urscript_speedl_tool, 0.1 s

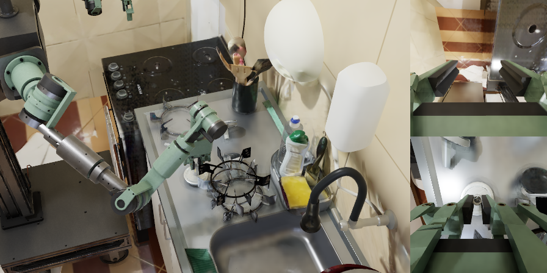R -30 1357 1116, -4 98 20, 98 0 20, 13. L -358 1408 2053, -3 100 -2, 33 -1 -94, 67. Camera 1430, 0 74 68, 100 0 0

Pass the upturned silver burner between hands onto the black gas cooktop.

speedl(in_tool([0.077, 0.026, -0.176, 0.06, 0.45, 0.00]), a=5) # right
rq_move(255) # right
speedl(in_tool([0.010, 0.224, -0.031, -0.69, -0.30, -0.64]), a=5) # left
rq_move(122) # left
